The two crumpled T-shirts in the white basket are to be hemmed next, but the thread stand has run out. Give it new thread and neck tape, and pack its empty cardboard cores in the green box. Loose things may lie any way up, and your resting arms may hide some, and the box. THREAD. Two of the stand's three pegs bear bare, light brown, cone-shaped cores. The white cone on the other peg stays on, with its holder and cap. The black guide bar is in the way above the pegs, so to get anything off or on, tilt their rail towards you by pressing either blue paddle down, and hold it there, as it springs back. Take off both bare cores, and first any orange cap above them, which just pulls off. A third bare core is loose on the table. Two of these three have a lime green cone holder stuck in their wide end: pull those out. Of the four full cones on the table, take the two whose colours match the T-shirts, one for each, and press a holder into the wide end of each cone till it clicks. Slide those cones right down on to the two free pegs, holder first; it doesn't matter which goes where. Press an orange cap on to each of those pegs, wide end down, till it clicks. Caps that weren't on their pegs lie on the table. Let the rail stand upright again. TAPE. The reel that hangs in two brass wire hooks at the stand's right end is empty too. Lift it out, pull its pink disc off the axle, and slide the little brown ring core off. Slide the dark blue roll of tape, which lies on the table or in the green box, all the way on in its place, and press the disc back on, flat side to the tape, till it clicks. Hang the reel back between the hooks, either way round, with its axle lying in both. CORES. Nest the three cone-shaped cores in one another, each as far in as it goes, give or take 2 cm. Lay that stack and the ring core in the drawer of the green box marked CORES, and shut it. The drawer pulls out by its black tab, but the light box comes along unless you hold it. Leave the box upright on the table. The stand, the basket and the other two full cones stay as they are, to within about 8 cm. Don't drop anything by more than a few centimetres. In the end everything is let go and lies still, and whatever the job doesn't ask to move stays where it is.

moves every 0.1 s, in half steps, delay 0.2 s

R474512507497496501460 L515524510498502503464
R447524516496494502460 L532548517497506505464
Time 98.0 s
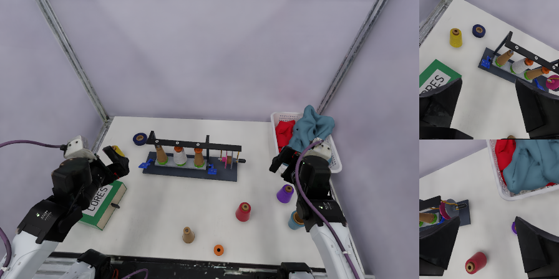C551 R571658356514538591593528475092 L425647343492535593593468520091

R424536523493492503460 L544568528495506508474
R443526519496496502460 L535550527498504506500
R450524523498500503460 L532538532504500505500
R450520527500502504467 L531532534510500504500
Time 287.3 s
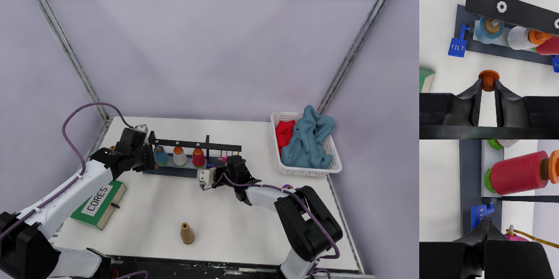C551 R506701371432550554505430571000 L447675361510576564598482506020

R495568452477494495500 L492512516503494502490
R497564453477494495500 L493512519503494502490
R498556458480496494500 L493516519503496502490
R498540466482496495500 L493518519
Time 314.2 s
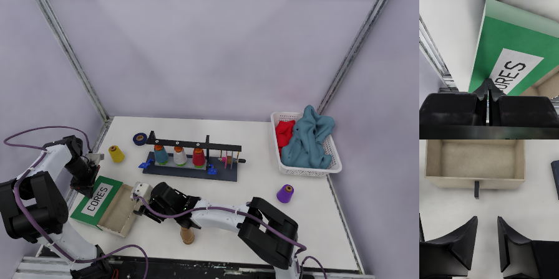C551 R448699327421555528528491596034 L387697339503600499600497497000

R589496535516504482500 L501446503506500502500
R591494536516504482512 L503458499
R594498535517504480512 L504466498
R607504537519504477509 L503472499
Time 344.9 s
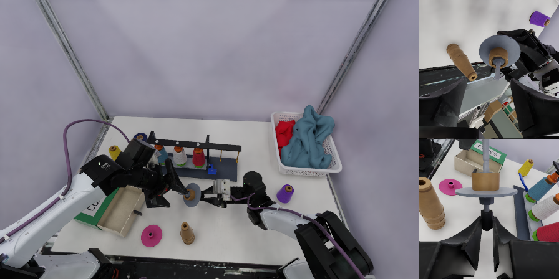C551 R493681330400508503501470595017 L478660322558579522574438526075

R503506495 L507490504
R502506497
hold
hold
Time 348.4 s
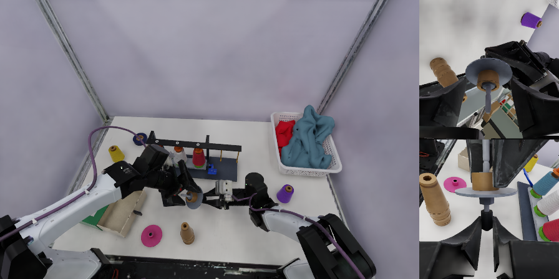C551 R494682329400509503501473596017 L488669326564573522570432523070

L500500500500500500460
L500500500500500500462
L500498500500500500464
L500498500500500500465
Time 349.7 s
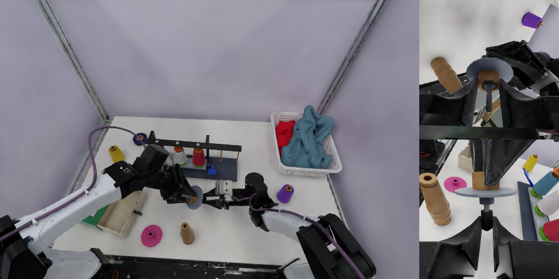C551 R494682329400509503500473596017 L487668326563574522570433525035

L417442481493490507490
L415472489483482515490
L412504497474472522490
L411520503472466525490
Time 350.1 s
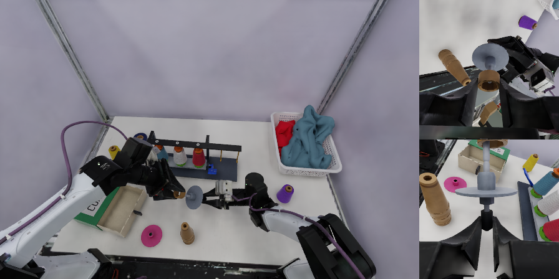C551 R494682329400509503501473596017 L476659325560576525569435530035

L412526508471464527490
L412528513470460529490
L411532517470458529490
L409536516470456529490
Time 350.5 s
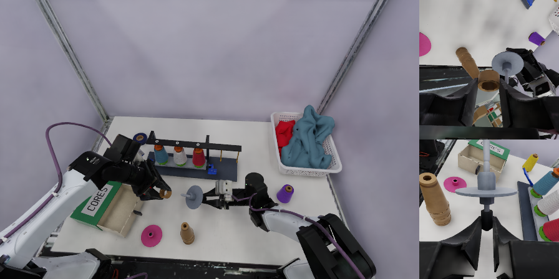C551 R494682329400509503501473596017 L464663327546585523570449550035

L409542514473458528490
L412546513473458528490
L430538506479468522490
L432548502477468521490
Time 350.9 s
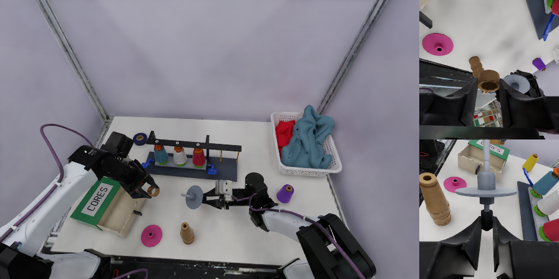C551 R494682329400509503501473596017 L453669331530593521563464569035

L432558500477468521490
L433560498477470518490
L429566500477468521490
L433562505480468521490
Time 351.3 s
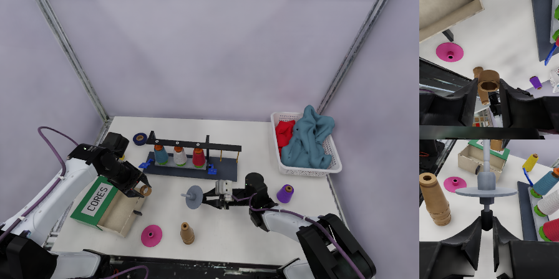C551 R494682329400509503501473596017 L444677333519597515554476581035

L436560507483470520490
L450544504486476515490
L456536503490480512490
L460530501491482511490
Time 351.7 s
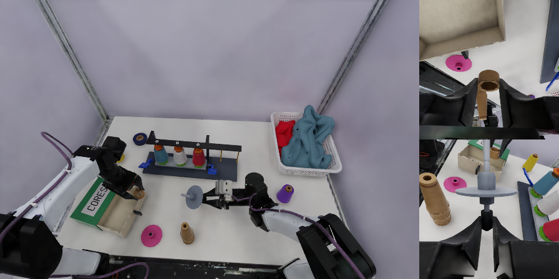C551 R494682329400509503501473596017 L437685335510599509545487589035

L461530499491482511490
L464530497488484511490
L468526494489486510490
L471522494490488508490
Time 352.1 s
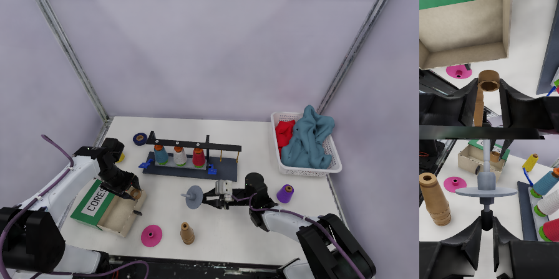C551 R494682329400509503501473596017 L433689336506600508539491592035

L472518492490488508490
L473518490490488508490
L473518490489488507490
L477516488490490505490
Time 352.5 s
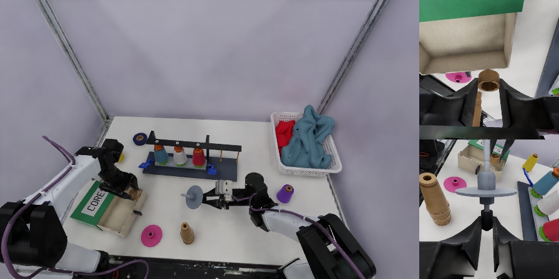C551 R494682329400509503501473596017 L431691337503600506536493593035

L480512487491492506490
L484508485492494505490
L486506484492494505490
L486504484492496505490
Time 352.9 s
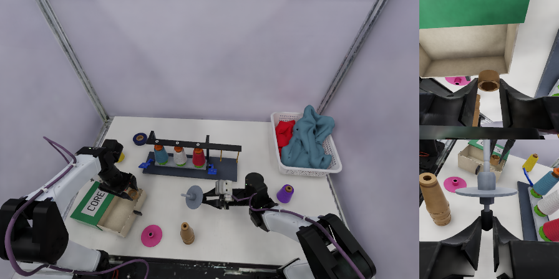C551 R494682329400509503501473596017 L430693338502600505533495594035

L488504485492496505490
L490504486493496503490
L491504487494496501490
L495502490
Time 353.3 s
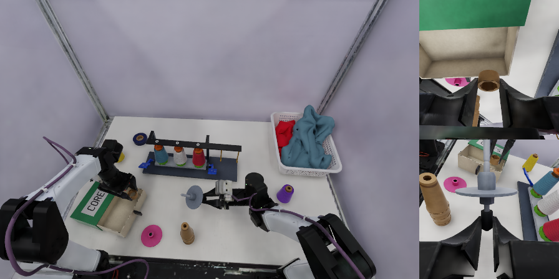C551 R494682329400509503501473596017 L429693338500600505532495595035

L498500492
L500498496
hold
hold
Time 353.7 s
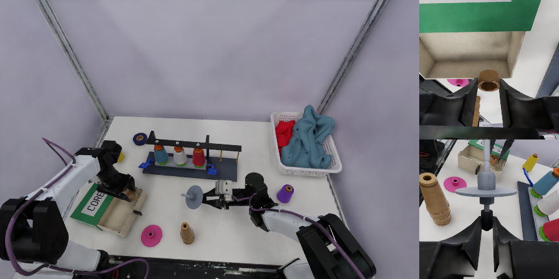C551 R494682329400509503501473596017 L428694337500600503531497595035

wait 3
L499520502496502502490
L497540498495502504490
L496556500495502504490
L497560501
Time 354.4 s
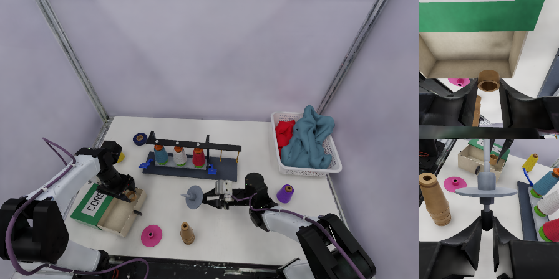C551 R494682329400509503501473596017 L428695336499600500531500595035

L499550509
L500532514506502502490
L499526516508502503490
L500524514506502502490
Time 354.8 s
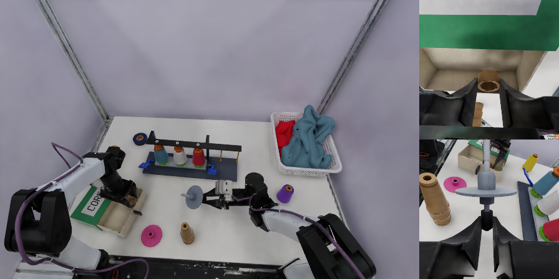C551 R494682329400509503501473596017 L427703335498600497531504595035

L501526510
L500526507
L503526507
L501524506
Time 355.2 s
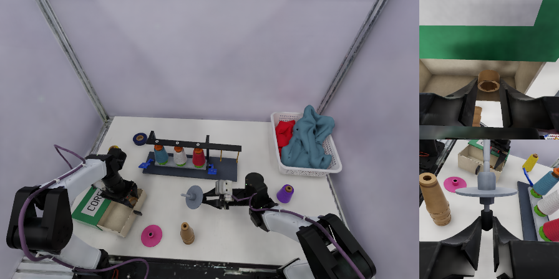C551 R494682329400509503501473596017 L427706335498600498531503595035

L500522507
L500516507
L502510508
L501508506
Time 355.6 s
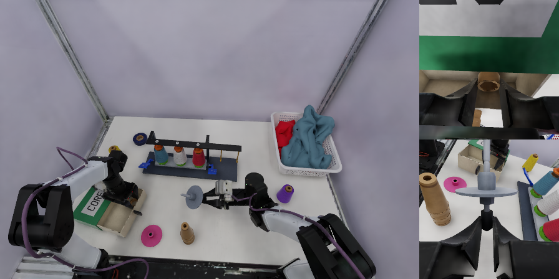C551 R494682329400509503501473596017 L427709336498600498531503595035

L502506504
L501506503
L501506503
L501504503
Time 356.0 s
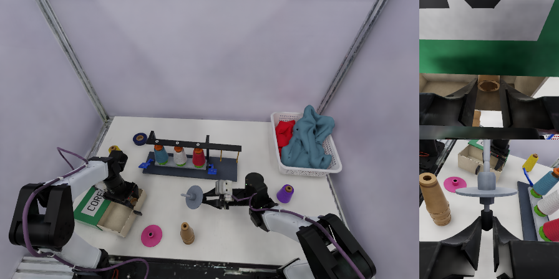C551 R494682329400509503501473596017 L427709336498600499531502595035

hold
hold
hold
L500502500502500501514
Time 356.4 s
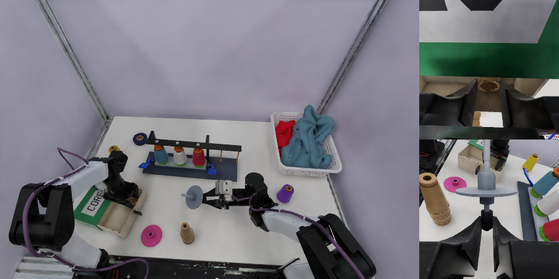C551 R494682329400509503501473596018 L427709336498600499531502595035

L498502499500500500513
L498502499500500500513
hold
hold
hold
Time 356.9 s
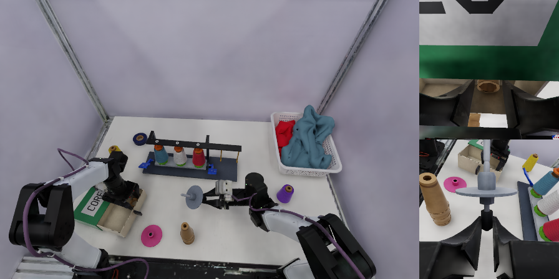C551 R494682329400509503501473596018 L427710336498600500531501595047

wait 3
L503460499
L503422499
L501384510503504499500
L497358524507508500500
L491356544510522504500
